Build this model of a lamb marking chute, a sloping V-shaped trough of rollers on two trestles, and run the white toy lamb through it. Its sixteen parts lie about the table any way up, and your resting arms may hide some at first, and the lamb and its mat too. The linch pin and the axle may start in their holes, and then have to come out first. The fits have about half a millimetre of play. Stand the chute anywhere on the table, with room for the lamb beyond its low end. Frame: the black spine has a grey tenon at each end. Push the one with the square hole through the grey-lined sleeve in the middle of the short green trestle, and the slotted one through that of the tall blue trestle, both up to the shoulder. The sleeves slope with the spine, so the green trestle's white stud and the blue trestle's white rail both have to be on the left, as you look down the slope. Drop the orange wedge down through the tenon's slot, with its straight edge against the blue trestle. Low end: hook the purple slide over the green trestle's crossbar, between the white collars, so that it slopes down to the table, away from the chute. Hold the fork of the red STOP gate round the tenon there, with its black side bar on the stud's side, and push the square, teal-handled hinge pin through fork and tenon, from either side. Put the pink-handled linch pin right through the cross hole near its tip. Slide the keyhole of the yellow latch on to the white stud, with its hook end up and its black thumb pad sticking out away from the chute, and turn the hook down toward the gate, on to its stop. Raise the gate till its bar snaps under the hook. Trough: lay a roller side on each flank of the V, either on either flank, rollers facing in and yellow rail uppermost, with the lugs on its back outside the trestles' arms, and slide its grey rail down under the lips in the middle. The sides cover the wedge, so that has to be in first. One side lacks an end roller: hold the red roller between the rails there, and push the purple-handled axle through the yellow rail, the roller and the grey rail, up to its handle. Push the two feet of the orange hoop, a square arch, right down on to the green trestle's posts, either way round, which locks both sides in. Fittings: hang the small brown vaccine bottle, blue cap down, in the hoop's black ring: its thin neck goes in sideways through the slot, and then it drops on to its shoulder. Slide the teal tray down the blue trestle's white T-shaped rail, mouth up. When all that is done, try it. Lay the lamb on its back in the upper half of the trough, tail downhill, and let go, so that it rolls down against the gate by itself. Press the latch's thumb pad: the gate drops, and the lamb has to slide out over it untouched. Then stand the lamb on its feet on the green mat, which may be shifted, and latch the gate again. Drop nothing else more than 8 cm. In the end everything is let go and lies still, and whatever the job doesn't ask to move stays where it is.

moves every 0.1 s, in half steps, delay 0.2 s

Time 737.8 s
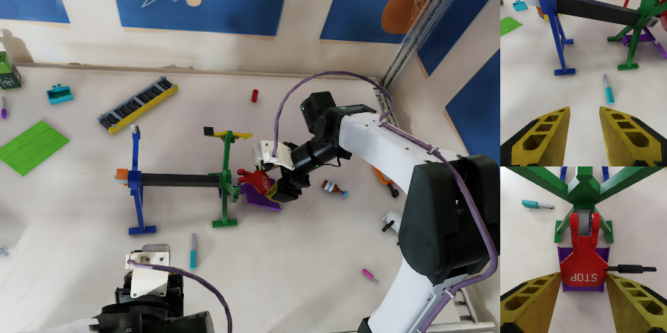C557 R529658341441581493488499599059 L479659292497563577600498505037

L547514499521500502500
L533506502518498501500
L524504508516498501500
L517502513517498503500
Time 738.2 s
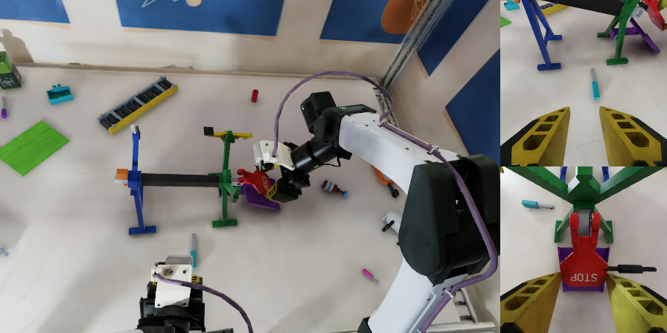C557 R529658341441581493488499599059 L488664290499560580600498503037

L513502516515498503500
L511502516515498503500
L511500516515498503500
L509500517513498506500
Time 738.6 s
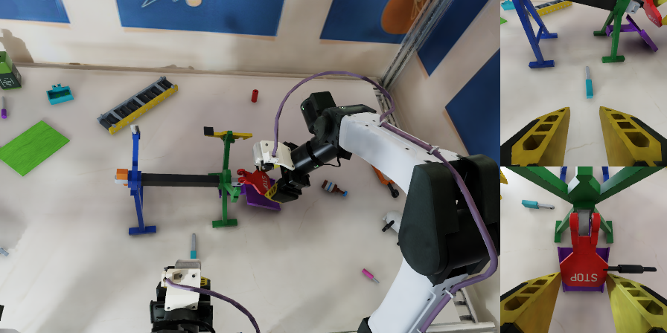C557 R529658341441581493488499599059 L490667291499559581600497504037

L509502517513498506500
L505498515513500506500
L501494514513500506500
L498492513512500508500
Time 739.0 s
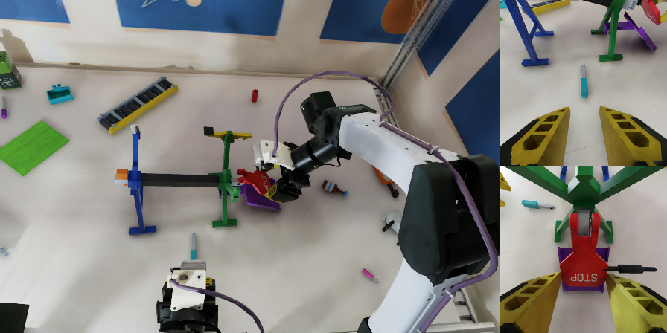C557 R529658341441581493488499599059 L493669291499558582600497504037

L494492511512500510500
L492492512510500510500
L492490512510500510500
L494492509510500508500
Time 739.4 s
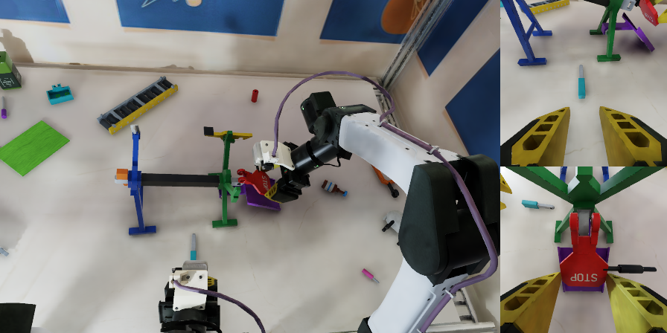C557 R529658341441581493488499599059 L493669292499557582600496504037

L495494507507498507500
L495496505503498506500
L494498503
L492500502
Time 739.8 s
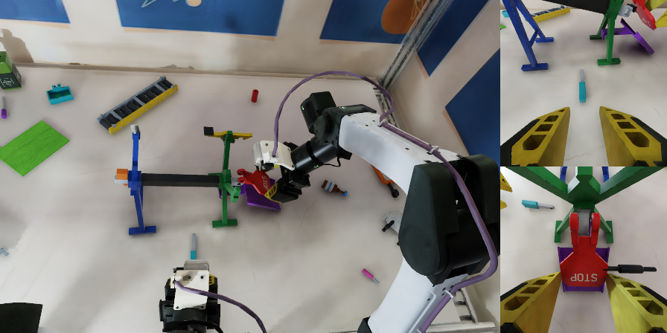C557 R529658341441581493488499599059 L493667293498553585600498503037

L492502500
L494502499
L498502498
hold
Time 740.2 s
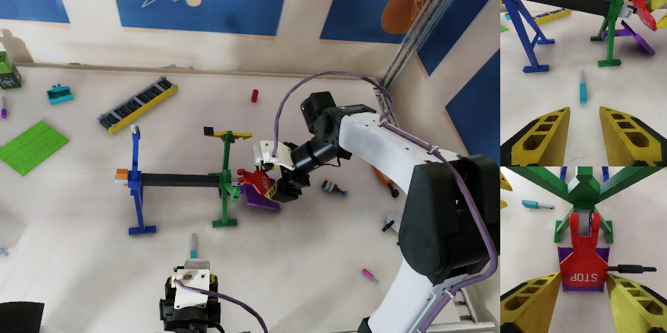C557 R529658341441581493488499599059 L493667293497553585600500504037

hold
hold
hold
L506506509499500496500
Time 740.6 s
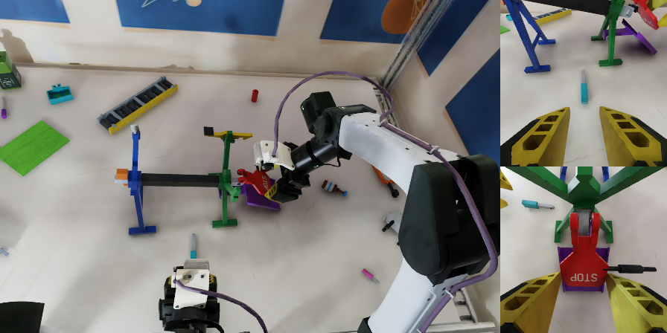C557 R529658341441581493488499599059 L492667293496553585600501504037

L508512519
L507518527
L507524527
L507522517
L502524512
L502524510
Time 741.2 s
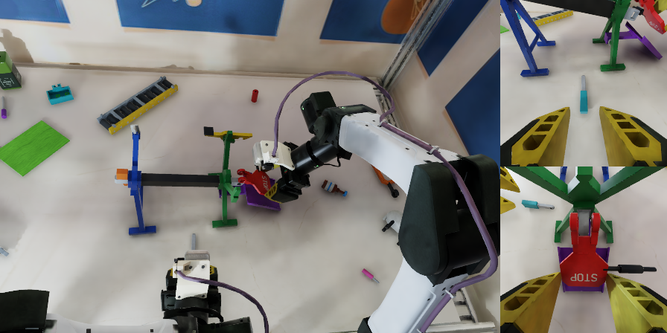C557 R529658341441581493488499599059 L492668298495552585600500506037

L498526511496502499500
L498526511
L500524508
L497524507
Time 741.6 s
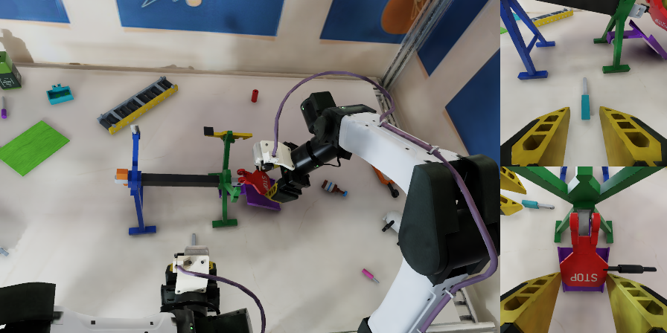C557 R529658341441581493488499599059 L491670300494552585600501507037

L497524507496502499500
L498522502
L502520498
L503516495496504499500
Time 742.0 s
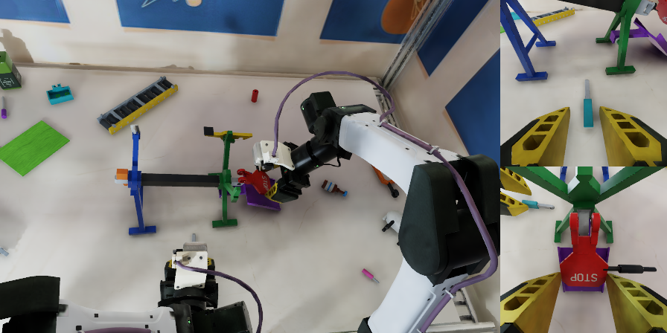C557 R529658341441581493488499599059 L490671302493552585600502507037

L503516495496504499500
L503516495496504499500
L503514495495504497500
L503512495
L501508496
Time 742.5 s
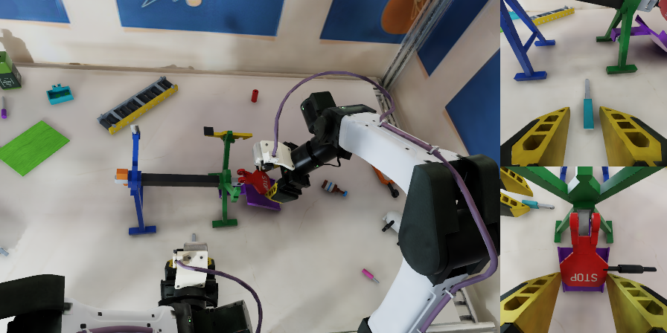C557 R529658341441581493488499599059 L491672302494552585600501507037

L504504499
hold
hold
hold
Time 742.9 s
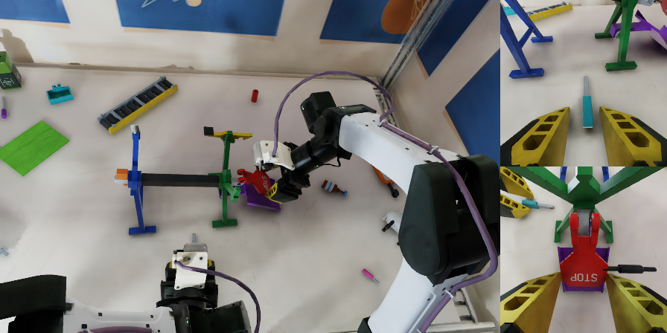C557 R529658341441581493488499599059 L491673302495554584600500506037

hold
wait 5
L498502498500500502468
L498502498500500502468
L498502498500500502487
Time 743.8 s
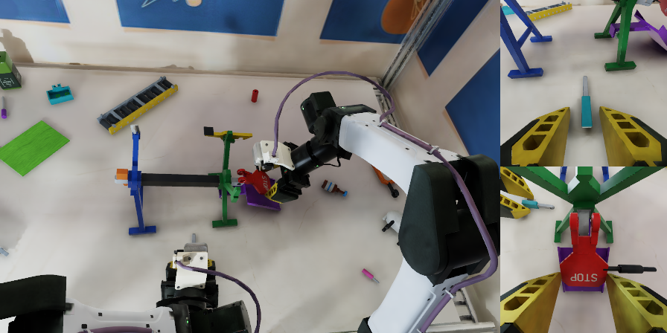C557 R529658341441581493488499599059 L491673302496554584600500505019

L498500498500500502495
L498500498500500500495
L498500498500500500495
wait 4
L500482500499500496490
L504464499498498492490
L517444505501498475490
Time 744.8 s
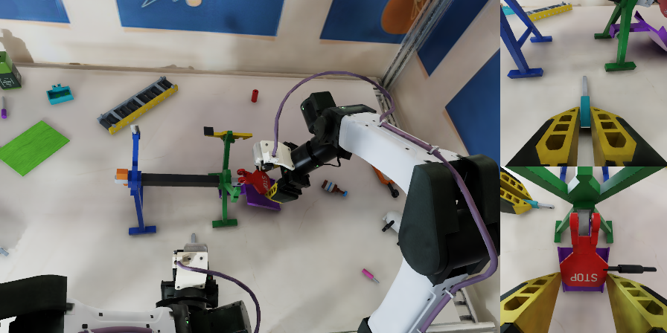C557 R529658341441581493488499599059 L491673302495553585600500506011

L532424510506496458490
L542410516511494443490
L547408520512492435490
L547412521512490435490
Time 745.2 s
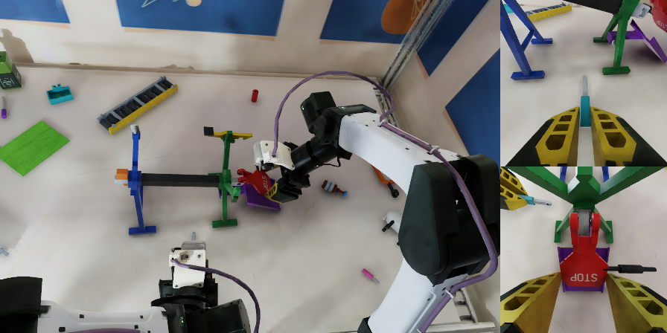C557 R529658341441581493488499599059 L493666302501553585599488506011

L547416521512492437490
L549418521513492432490
L551416523513492428490
L554414524514492424490
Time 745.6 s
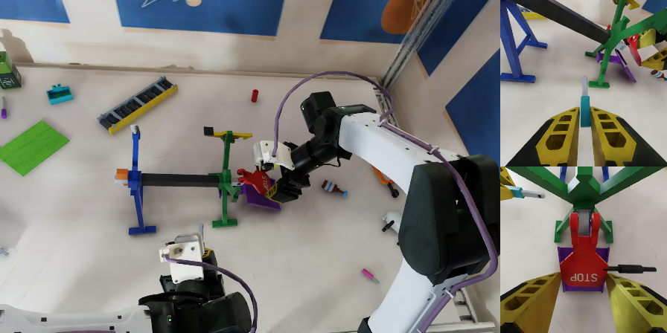C557 R529658341441581493488499599059 L497660303509549587595469508011

L556410526515492422490
L556416524515494420490
L553418522515494418490
L553424522514494416490
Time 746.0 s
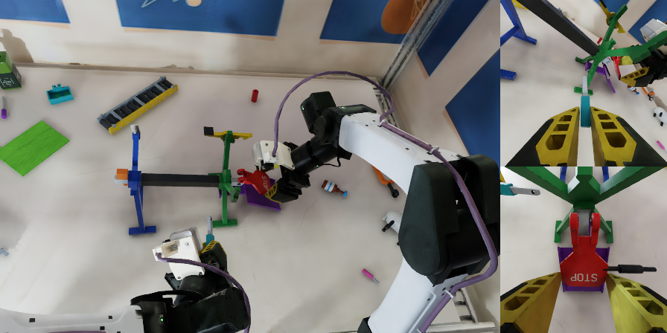C557 R529658341441581493488499599059 L502655306520540589581442508012

L551430523514494416490
L551446523515496418490
L549456523515496418490
L547460521515498418490
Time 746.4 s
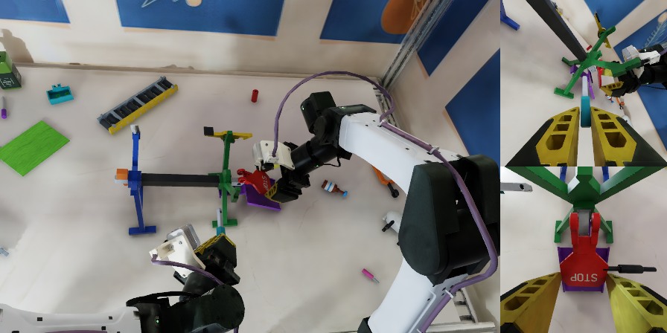C557 R529658341441581493488499599059 L506652308527530592563423507012

L547454521514498416490
L543460522514500424490
L541464521512500435490
L536466519510502445490
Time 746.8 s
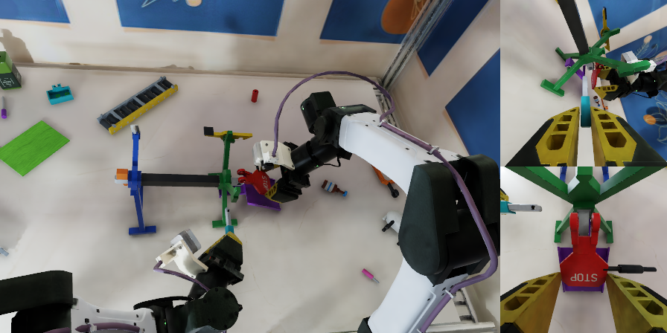C557 R529658341441581493488499599059 L511656310531519593541409505012

L531456514509502453490
L534450518509502460490
L532450520509502464490
L533458522508502470490
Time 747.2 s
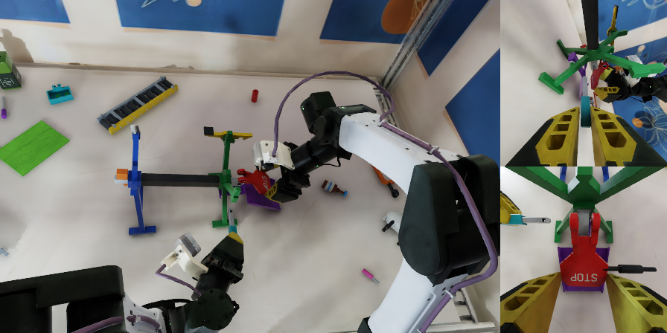C557 R529658341441581493488499599059 L512659311532515594531405504012

L530466521507502472490
L530466521505502475490
L532466520505502475490
L530462517506504477490
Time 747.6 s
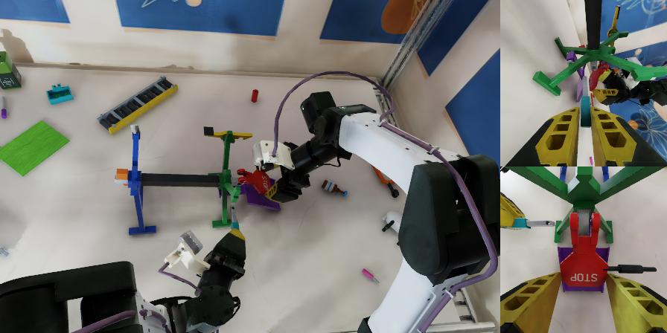C557 R529658341441581493488499599059 L513660313532513594528404504012

L527462513506504477490
L524460510506504478490
L524460510506504478490
L524460510506504478490
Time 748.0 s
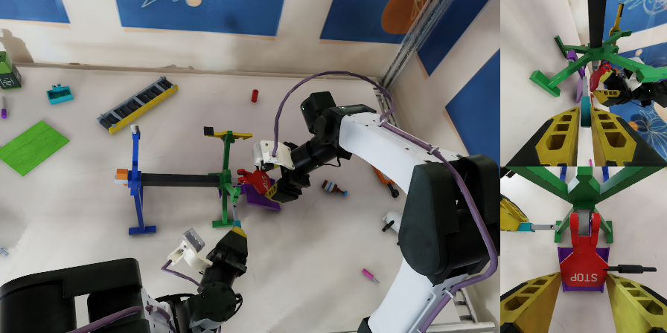C557 R529658341441581493488499599059 L514660314532513594526404504012

L524460510506502478490
L520464506506502480490
L513476504504502487490
L504490501503502493490
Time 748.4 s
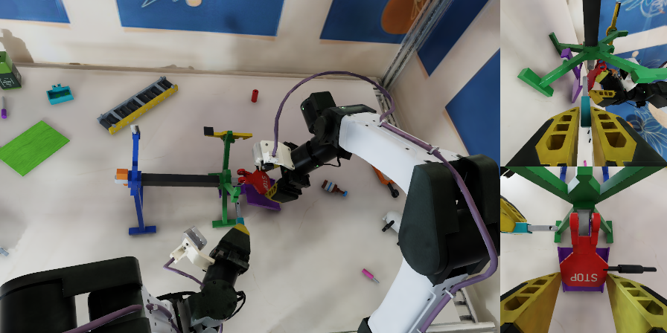C557 R529658341441581493488499599059 L516656316533509594520402502012

hold
hold
hold
hold
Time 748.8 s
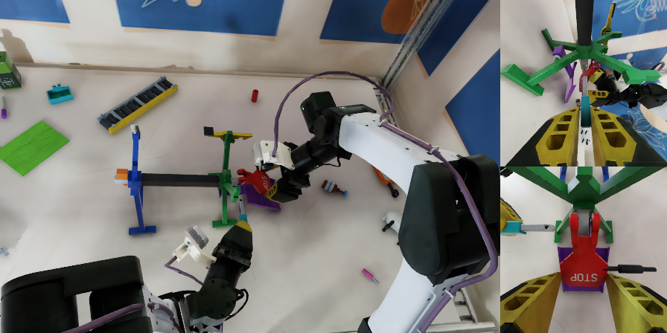C557 R529658341441581493488499599059 L517655316534506594517401501012

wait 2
R498502500500498502490
R498504500
R498506500
R498508500
R498510500
R496512499
R496514499
R497516496
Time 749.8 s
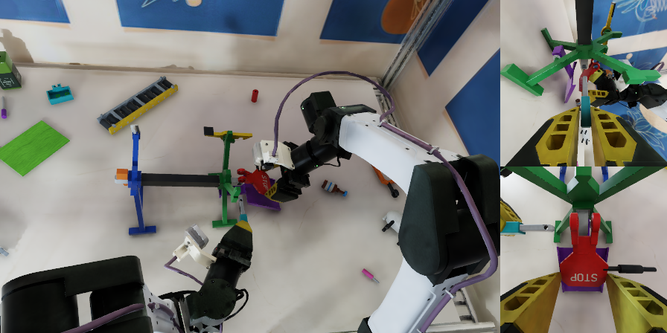C557 R529658342441581494488498599059 L517655316534506594516401501012

R497518494
R497520494
R498522492
R498524490
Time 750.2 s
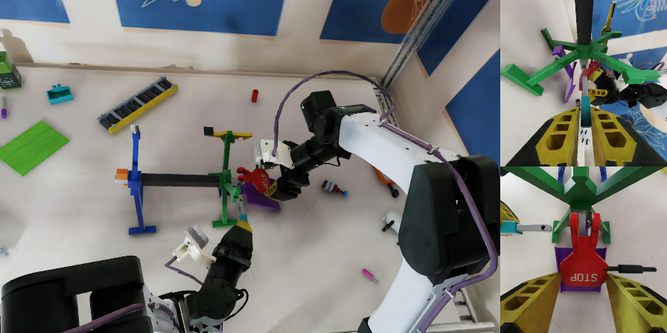C557 R528658342441580495488497599059 L517655316534506594517401501012

R498524488494500499490
R499524486494498499490
R499526486492498500490
R499526484492498500490
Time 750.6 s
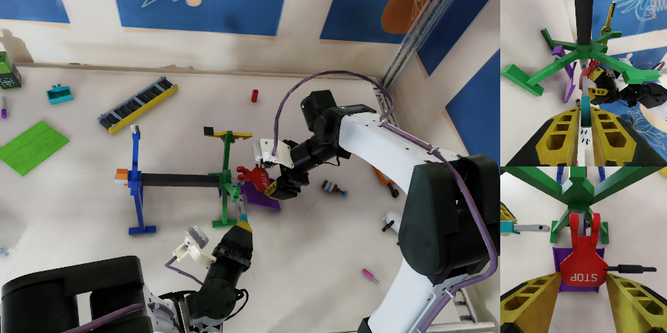C557 R528658343441580496488496599059 L517655316534506594517401501012

R499524486492500500490
R499524486492500500490
R498520488494498499490
R497512493
R499508496
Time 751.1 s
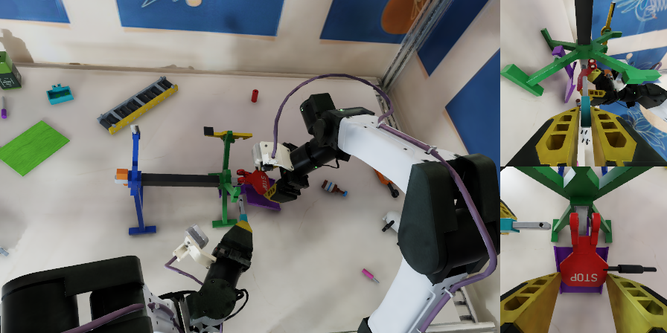C557 R528660342441580494488498599059 L517655316534506594517401501012

R499508496
R501508496
R501506496
R501506496
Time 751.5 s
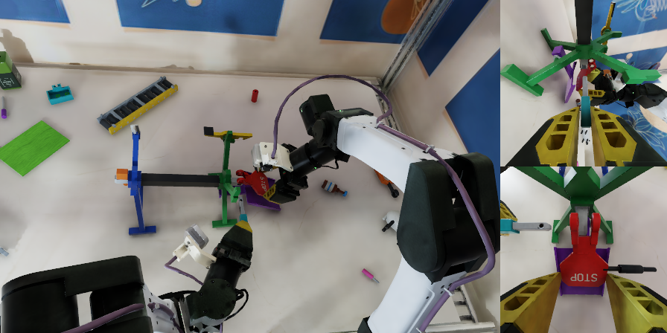C557 R528660342440580494487498599059 L517655316534506594517401501012

R501506496
R501506496
R501506496
R501506496
R504506497
R502506498
R504506497
R504506497
R504502497
R506500499
R506500497
R504500497502500498490
R503500495
R505500495
R505500493
R507500493
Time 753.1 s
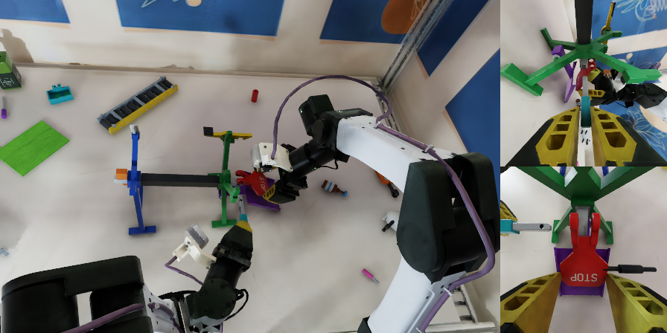C557 R528661341439579494487498599059 L517655316534506594517401501012

R507498493
R509498492
R509498494499502494490
R509498494499502494490
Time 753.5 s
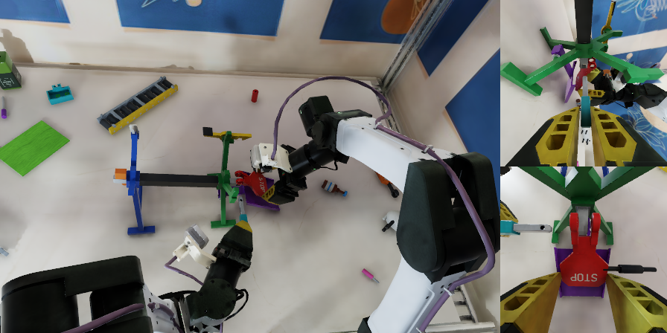C557 R527661341439579493487498599059 L517655316534506594517401501012

R509498496499502494490
R510500498499502494490
R510500500499502494490
R508498500499502494490
R509500502499502494490
R509500504499502494490
R509498502499502494490
R509498502
R508500500
R508500500
R508502498
R508502498
R508502498
R508502498
R508502498
R508502498
R508502498
R508502498
R508502498
R508502498
R508502498
R508502498
R508502498
R508502498
R508502498
R507500497
R507496497497502496490
R510490498499502494490
R512486500500500490490
R512486498500500490490
R512486500500500492490
R510488498
R510488498
R510488498
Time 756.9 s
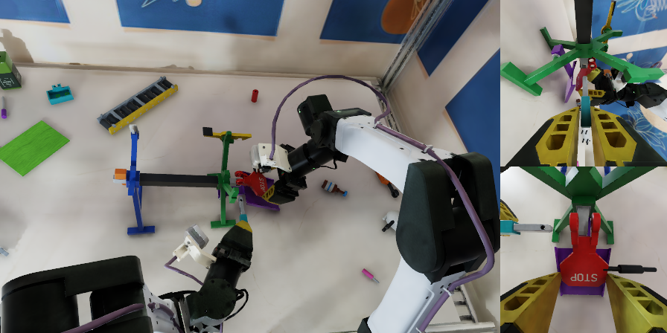C557 R527661341441580493486498599059 L517655316534506594517401501012

R510488498
R508488500
R501484504
R489476508502502512490
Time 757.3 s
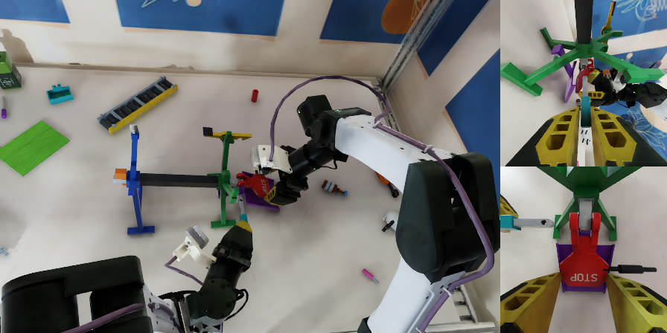C557 R530662340447584492486501599059 L517655316534506594517401501012

R485474509503502514490
R486474511505502513490
R485476509503502514490
R485476509504500511490
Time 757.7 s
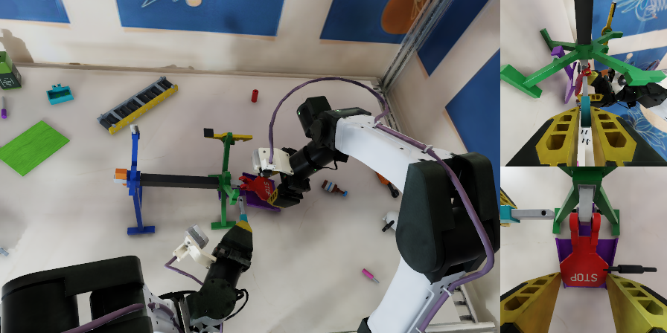C557 R530662340447585491486501599059 L517655316534506594517401501012

R489480508504500509490
R493486507503500506490
R497490507
R499496506
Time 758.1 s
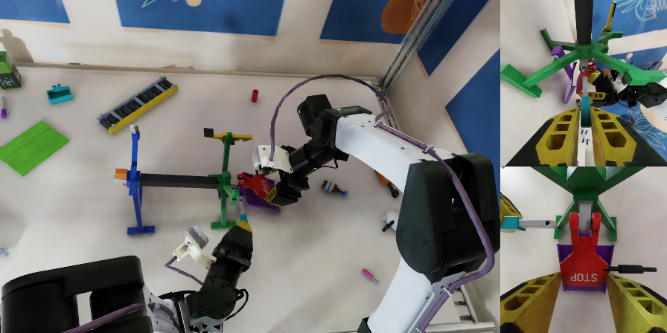C557 R529660340443582491486501599059 L517655316534506594517401501012

hold
hold
hold
hold
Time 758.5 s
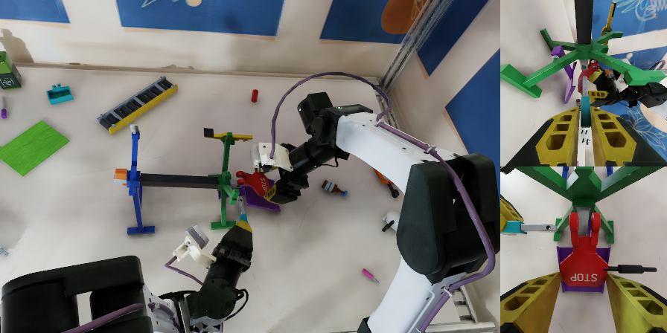C557 R528659341443581492486500599059 L517655316534506594517401501012

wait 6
R500502502502504500490
R500502502502506502490
R502502498502506502490
R502504491502508500490
R504508487498506500490
R502512489
R501512494
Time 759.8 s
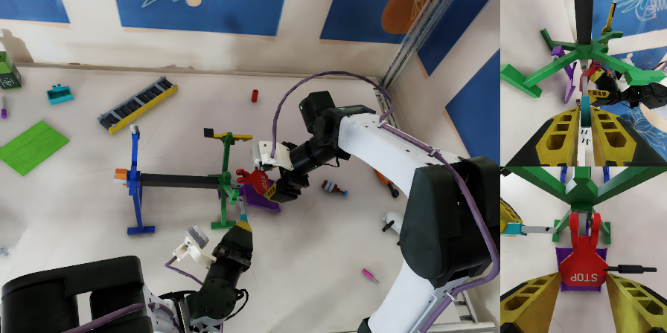C557 R528658340442581495487497599059 L517655316534506594517401501012

R501514494
R500514492
R500514492
R501510494
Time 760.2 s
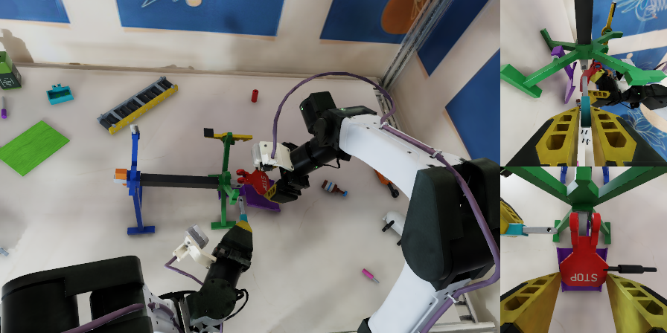C557 R528658340442581495488498599059 L517655316534506594517401501012

R500504498
R500500500
hold
hold
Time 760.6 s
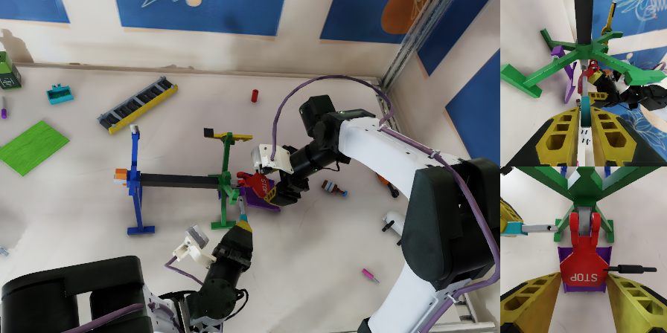C557 R528659340442581495489498599059 L517655316534506594517401501012

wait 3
R500502500
R498504500
R498506500
R498508500
R498508500
R498510500
R496510501
